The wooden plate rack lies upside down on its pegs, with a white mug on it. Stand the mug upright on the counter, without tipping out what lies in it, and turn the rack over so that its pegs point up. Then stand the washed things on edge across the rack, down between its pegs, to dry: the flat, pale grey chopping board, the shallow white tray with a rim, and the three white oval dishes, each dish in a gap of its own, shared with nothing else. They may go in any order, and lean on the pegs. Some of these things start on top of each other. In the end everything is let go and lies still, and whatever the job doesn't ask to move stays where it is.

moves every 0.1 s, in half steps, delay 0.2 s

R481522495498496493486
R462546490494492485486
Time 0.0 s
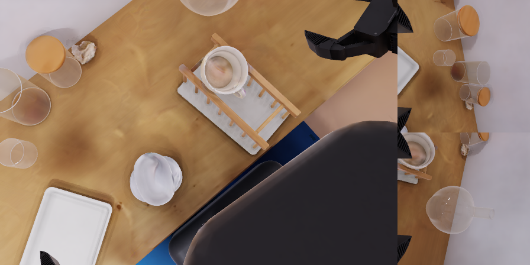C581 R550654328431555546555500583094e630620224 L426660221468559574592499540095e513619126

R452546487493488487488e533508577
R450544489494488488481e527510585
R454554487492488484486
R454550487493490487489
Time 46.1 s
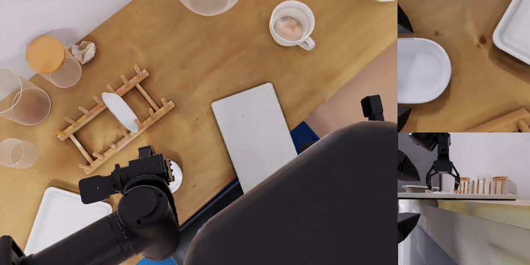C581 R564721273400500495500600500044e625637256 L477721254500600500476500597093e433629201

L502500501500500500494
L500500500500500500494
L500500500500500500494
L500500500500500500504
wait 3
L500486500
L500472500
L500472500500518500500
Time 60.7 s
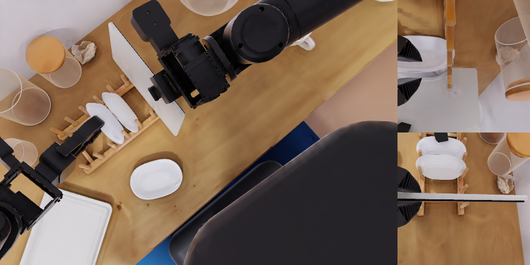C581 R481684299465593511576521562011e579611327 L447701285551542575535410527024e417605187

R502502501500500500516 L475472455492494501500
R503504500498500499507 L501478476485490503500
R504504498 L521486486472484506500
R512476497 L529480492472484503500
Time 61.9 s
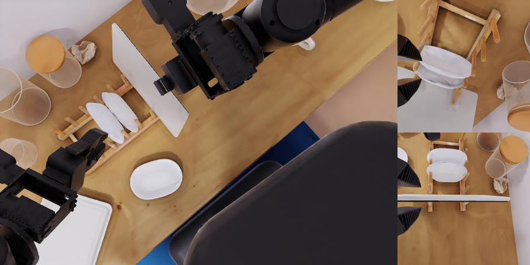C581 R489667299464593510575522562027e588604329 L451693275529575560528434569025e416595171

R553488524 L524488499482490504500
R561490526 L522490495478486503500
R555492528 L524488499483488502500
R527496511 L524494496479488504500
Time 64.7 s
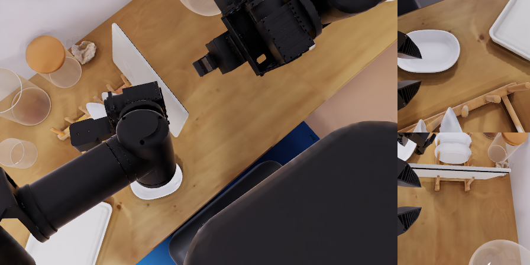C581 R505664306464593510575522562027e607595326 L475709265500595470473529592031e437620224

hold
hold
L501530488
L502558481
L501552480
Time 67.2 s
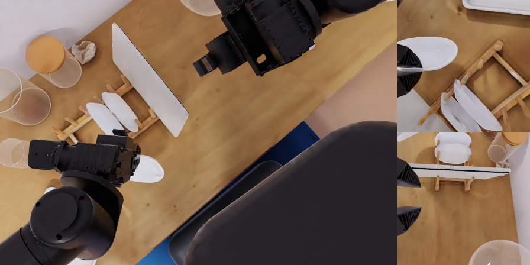C581 R505664306464593510575522562027e607595326 L468693266512598515510483598004e419608189

L469458514529524492496
L463460514531522494496e502472430
L460466515531522494496e506478441
L457474512528520494496
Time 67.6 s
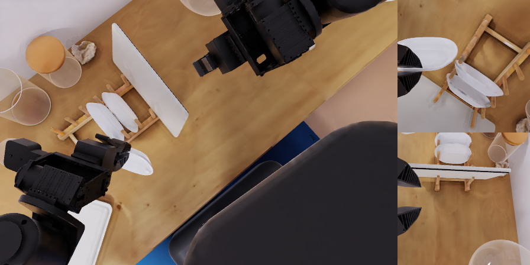C581 R505664306464593510575522562027e607595326 L464685269523591533525461589004e417601174

L450484514528520494496
L448488518529522495496
L441496517529522495496
L440498518529522495496
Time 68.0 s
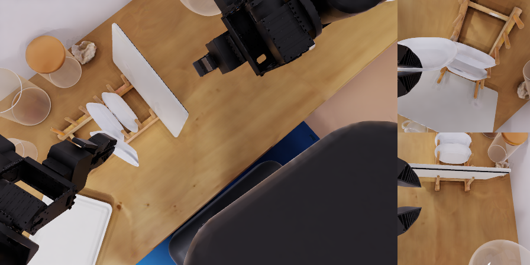C581 R505664306464593510575522562027e607595326 L458680272536580548534441573004e417597166

L442500518525518497496
L452500518521516496496
L462500513517514498496
L474502507509506502496
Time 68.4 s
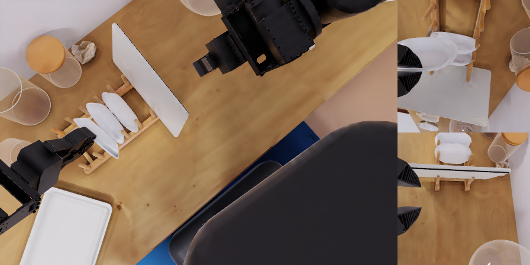C581 R505664306464593510575522562027e607595326 L448679275548567557540426554004e417597168

L479500507507506501496
L484498508508508499496
L478500508508506499496
L482500506507506501496
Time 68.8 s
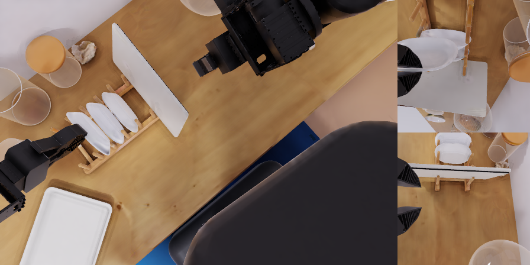C581 R505664306464593510575522562027e607595326 L445679276553562558541421546004e416598171

L483500505506506502496
L485498506504506501496
L485498506506504499496
L487500507507504501496e501512508
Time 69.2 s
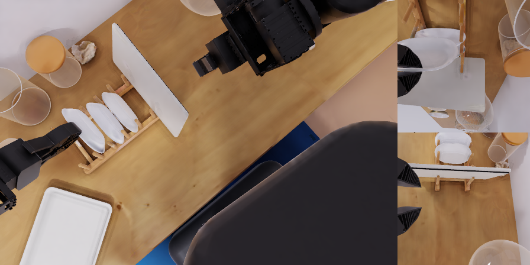C581 R505664306464593510575522562027e607595326 L442679277557557559542418539004e416599174

L490502503
L496502502
hold
hold
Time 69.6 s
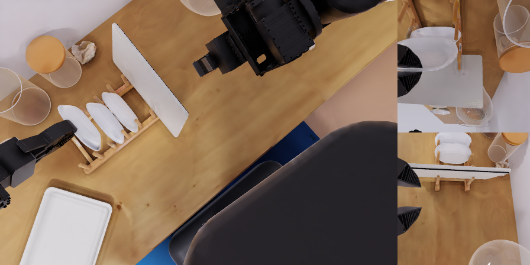C581 R505664306464593510575522562027e607595326 L440679278558555560542416535004e416600176

hold
hold
hold
hold
hold
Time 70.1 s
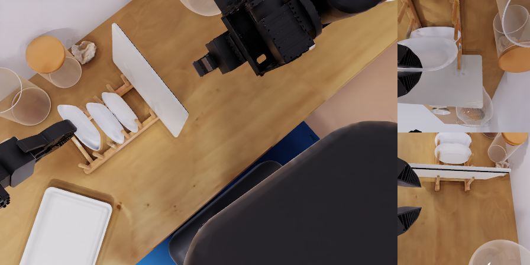C581 R505664306464593510575522562027e607595326 L440679279558555560543417535004e416600176

hold
L500530497500500503496
L498560496499502504496
L502554494
L501554496
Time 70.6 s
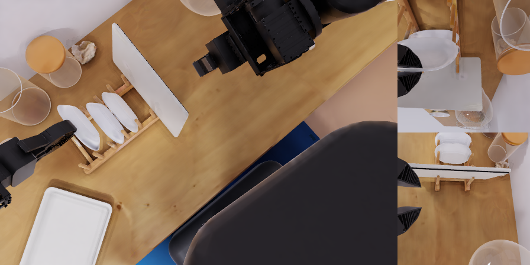C581 R505664306464593510575522562027e607595326 L439682279557556560544417534004e417602177

L498564499
L504558495500500500496
L504544495505498494496e513534513
L500538497510498487496
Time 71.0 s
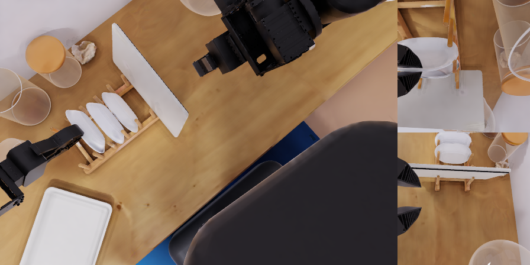C581 R505664306464593510575522562027e607595326 L439694278557556560545418534004e418607181

L500532497506498489496
L498520499
L498508499501500498522
L501506498500500500522
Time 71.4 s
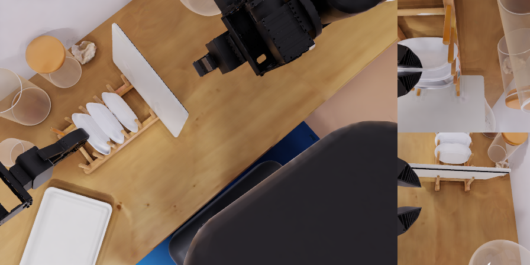C581 R505664306464593510575522562027e607595326 L439700278560550562540414531004e420612184

L500504497500500500519
L502502497500500500508
L501502496
L501504496
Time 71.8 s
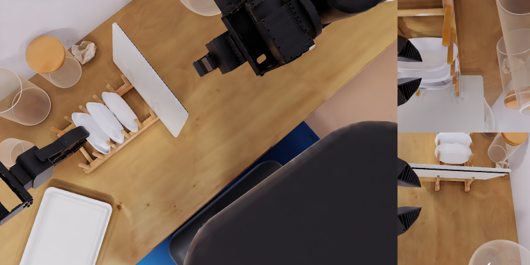C581 R505664306464593510575522562027e607595326 L439700279560549563540413530024e420612184

L498502496
hold
L485486478499502504500
L472472455498506509500
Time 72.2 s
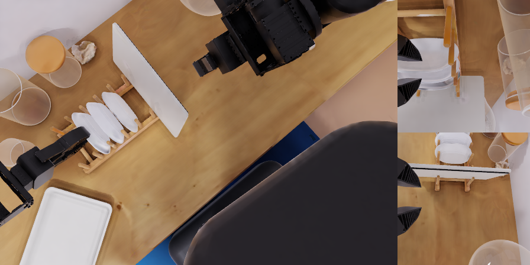C581 R505664306464593510575522562027e607595326 L440701278560549563540413530025e420612184

L464468451498506509500
L486476456496510518500
L506484451496516528500
L514482450496520530500
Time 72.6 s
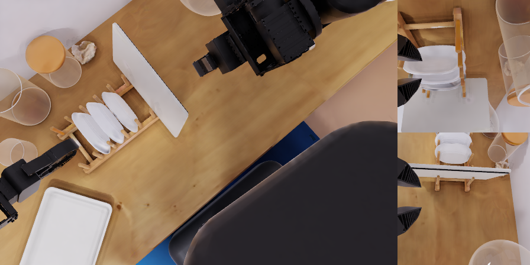C581 R505664306464593510575522562027e607595326 L435697270559555559546417531025e418607177

L516482451495520532500
L516482451495522532500
L514482450496522530500
L514482450496520530500e510476452
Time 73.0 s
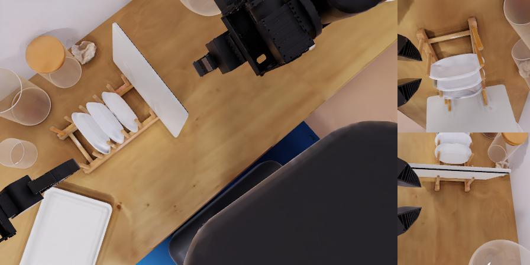C581 R505664306464593510575522562027e607595326 L436695259552570549567431527025e418600167

L512484449495520532500
L514488450495520532500
L516494451495520532500
L514500450496520530500
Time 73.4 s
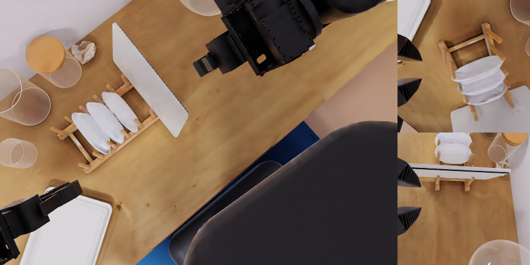C581 R505664306464593510575522562027e607595326 L438693247541582539584449518025e420594158

L515506448496520530500
L516518444494520531500
L519524444494520531500
L518530445494520531500
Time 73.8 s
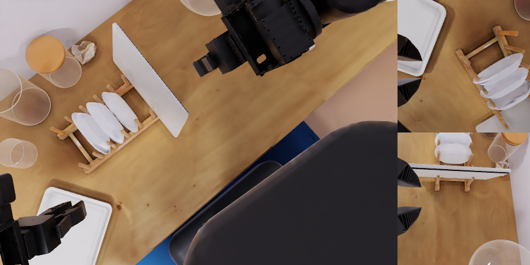C581 R505664306464593510575522562027e607595326 L440694237525591532596471507025e422591151

L521532445492520529500
L521534445492520529505
L519534444494520531505
L519532446495518526505
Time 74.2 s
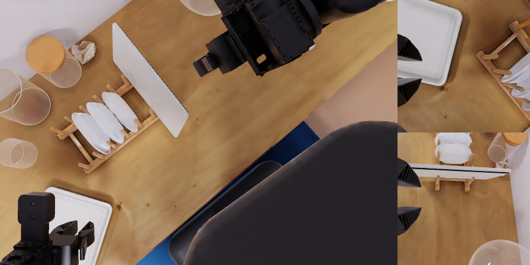C581 R505664306464593510575522562027e607595326 L441700227506597525600495494025e424590148

L520528452494516521500
L514524463495512516500
L513514480498508509500
L510510485498506509500
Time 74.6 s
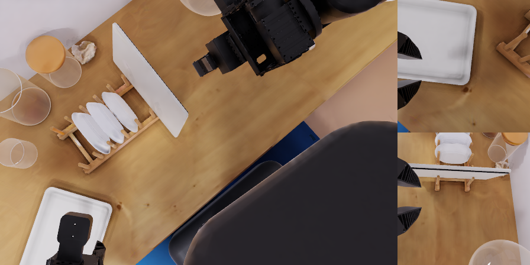C581 R505664306464593510575522562027e607595326 L443706217490597522598513483030e425592147

L505510484497506510500
L510512485497508508500
L507508488498506506500
L506506489499504504500
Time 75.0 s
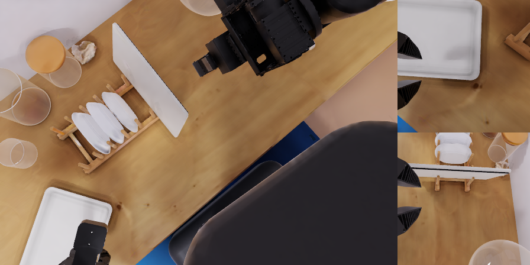C581 R505664306464593510575522562027e607595326 L444708214485597521596519479030e425594148

L505506491499504504500
L505506491501504506500
L506506492501504506500
L507506491499504504500
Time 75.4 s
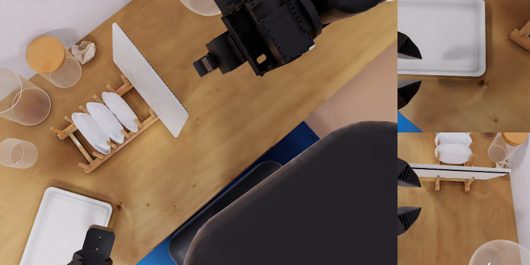C581 R505664306464593510575522562027e607595326 L445709211481596520594524475030e425595148

L505504497
hold
hold
hold
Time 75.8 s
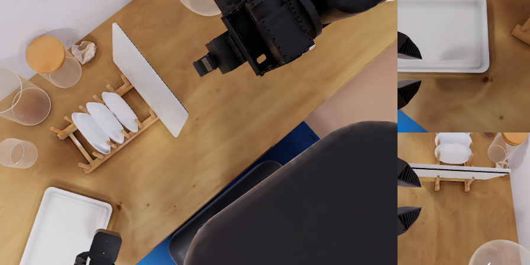C581 R505664306464593510575522562027e607595326 L445710209479596520593526474030e425596148

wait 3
L494528508
L487558513
L489550507
L494530501
L495520503
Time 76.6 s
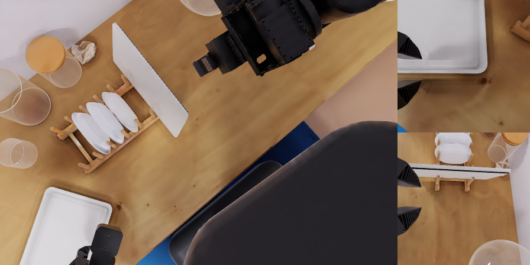C581 R505664306464593510575522562027e607595326 L444717212479595521593527473030e424599151

L498512503500498500470
L498504499500498500470
L500500500500500500478
hold
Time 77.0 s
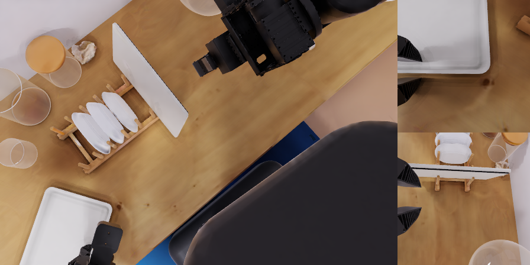C581 R505664306464593510575522562027e607595326 L443720212479595521593527474013e424602153

hold
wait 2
L500454500500494490498
L500408503502490481498
L489400527509486476498
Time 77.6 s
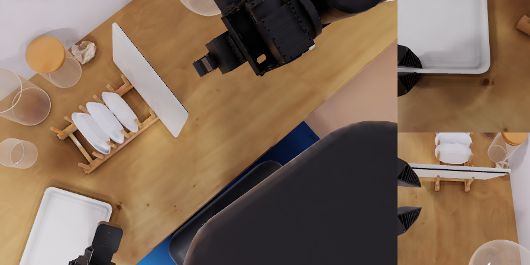C581 R505664306464593510575522562027e607595326 L444719211480596520593525474003e424600152

L484416546511484473498
L482428549511482473498
L480432551511482473498
L482436549510482472498
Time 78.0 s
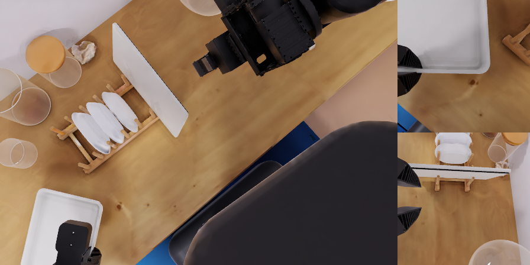C581 R505664306464593510575522562027e607595326 L445703215498598522599505484003e426589144

L476438550510482472498
L477438548510482472498
L477438545510482472498
L480438545510482472498
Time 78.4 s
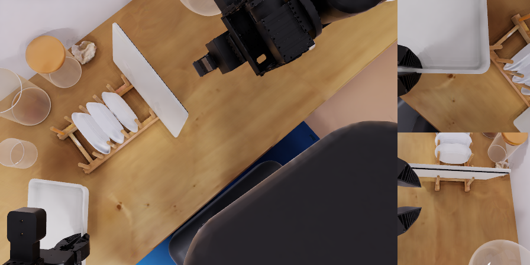C581 R505664306464593510575522562027e607595326 L445692222516595527599485495003e427584141

L480438545510482472498
L480438545508482471498
L480438545508482471498
L483438548508482471498
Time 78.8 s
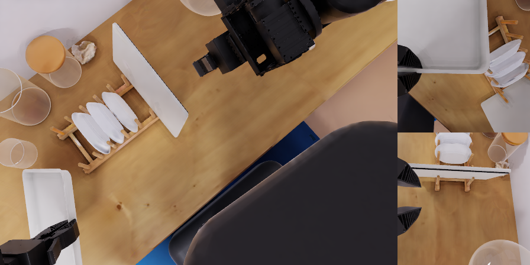C581 R505664306464593510575522562027e607595326 L443680231534587535592462505003e427582141

L484440546508482471498
L484444549509484469498
L483448550509484469498
L484460556508482471498
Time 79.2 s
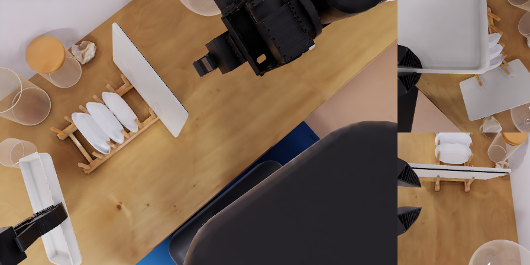C581 R505664306464593510575522562027e607595326 L441666240550574545578439515003e425583144

L483470560508482471498
L484484566508482468498
L484496569508482468498
L486502563506484469498e487550543
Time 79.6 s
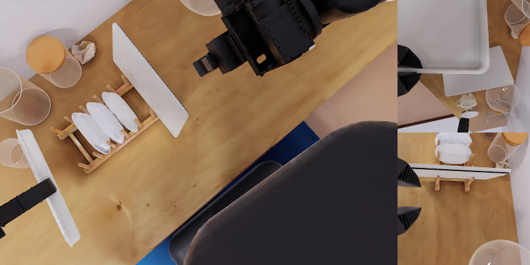C581 R505664306464593510575522562027e607595326 L439658251559559556560422519003e422586150

L489502553504486475498e493548535
L491500544505488478498
L493502525501494488498
L493498522502494491498
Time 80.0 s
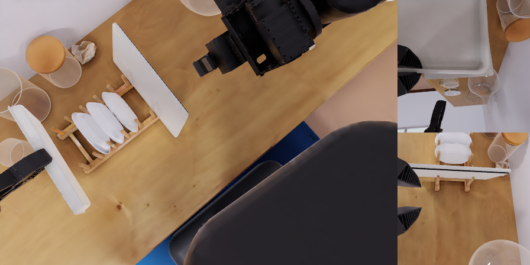C581 R505664306464593510575522562027e607595326 L437658263563544564541411521003e420594158

L494496523503494490498
L494498523503494490498
L495498519502496491498
L496500515502496494498
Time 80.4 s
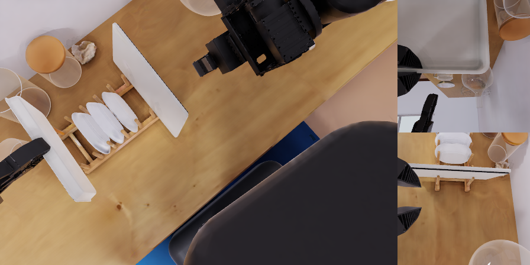C581 R505664306464593510575522562027e607595326 L436658268563538567533408521003e419597161

L499498514502496494498
L499498512502498494498
L499500512502498494498
L499500512501498496498
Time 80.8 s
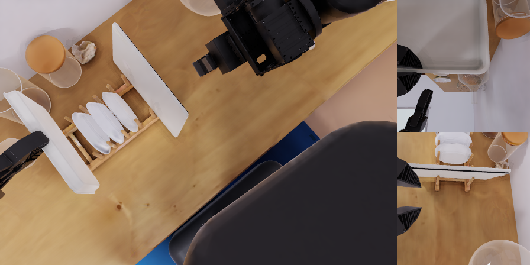C581 R505664306464593510575522562027e607595326 L435658271563534569528406520003e419599163

L500498510501498496498
L499498504
L499498502
hold
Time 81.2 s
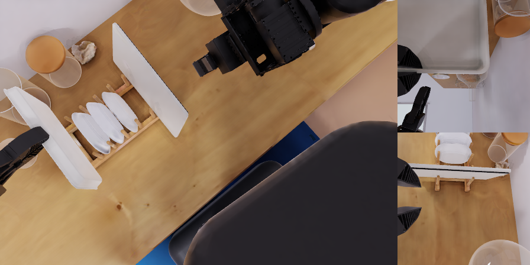C581 R505664306464593510575522562027e607595326 L435658272564532570526405520003e419600165

hold
L500512503
L501524506501498498498
L502534504
L502534501
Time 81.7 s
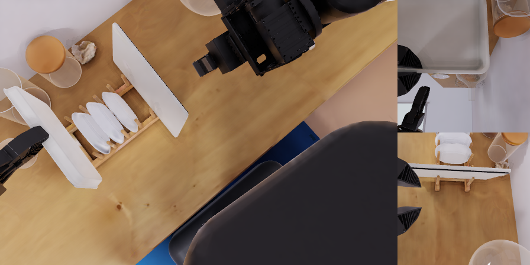C581 R505664306464593510575522562027e607595326 L435658273564532570525405520003e419601165

L503544502497498500498
L505554504495498503498
L508560503495500503498
L506560505496500505498
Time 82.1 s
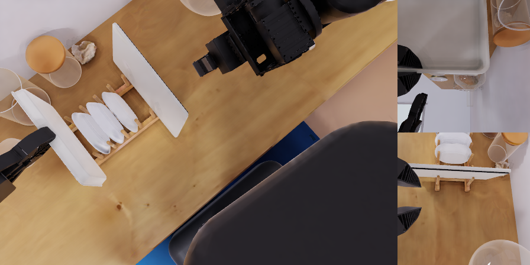C581 R505664306464593510575522562027e607595326 L435667273563532571525405521003e419604168

L505544504496500505498
L506526502496500505498
L502514504
L503510502
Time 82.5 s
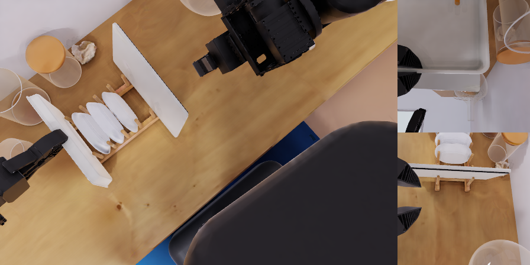C581 R505664306464593510575522562027e607595326 L437676274562536570528407523003e420607170

L502506501499500502524
L500502500499500502524
L500500500500500500520
L498500499500500500508
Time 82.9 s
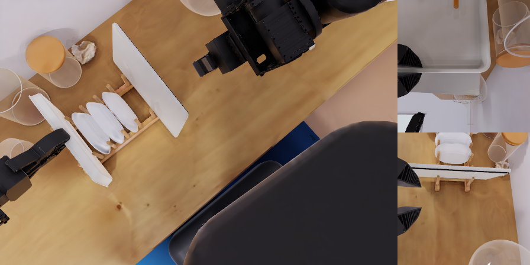C581 R505664306464593510575522562027e607595326 L437678275561537570529407524011e420608171

hold
hold
hold
hold
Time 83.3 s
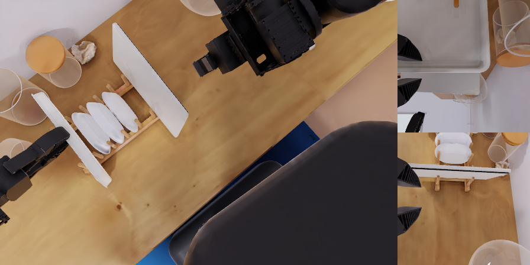C581 R505664306464593510575522562027e607595326 L437678275561537570529407524025e420607170

L475478473
L453456447
L446426452
L464408469e500464462
L483438489e502484478
L493478499
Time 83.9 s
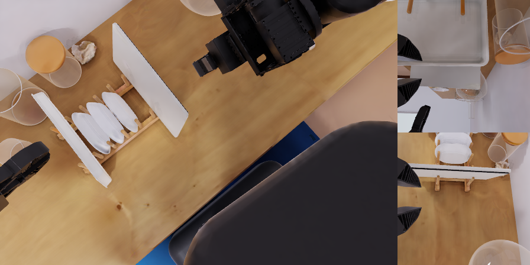C581 R505664306464593510575522562027e607595326 L430668266561538569529408525025e419602165

L506502499
hold
hold
hold
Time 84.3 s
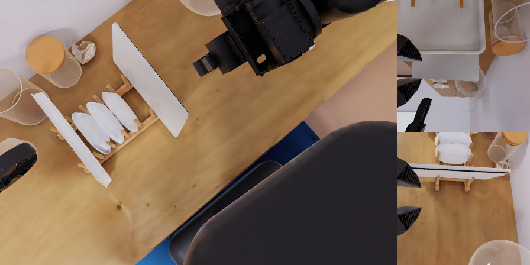C581 R505664306464593510575522562027e607595326 L428663265561538570529408524025e419600162

hold
hold
hold
hold
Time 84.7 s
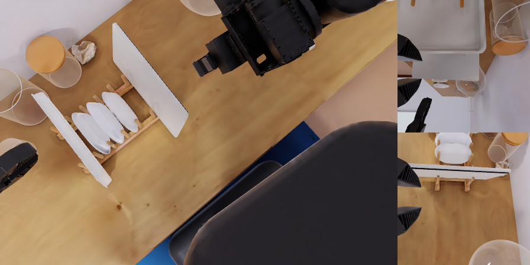C581 R505664306464593510575522562027e607595326 L428663265561538570529407524025e419600162

hold
hold
hold
hold
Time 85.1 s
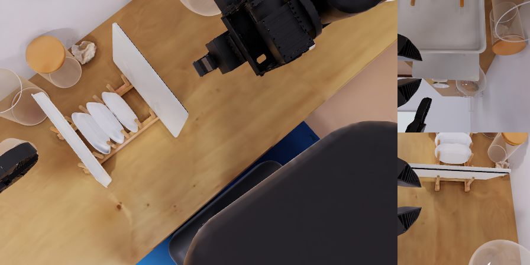C581 R505664306464593510575522562027e607595326 L428663265561537570529407524025e419600162

hold
hold
hold
hold
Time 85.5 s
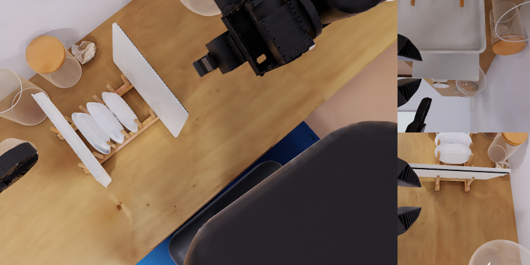C581 R505664306464593510575522562027e607595326 L428663265561537570529407524025e419600162

done
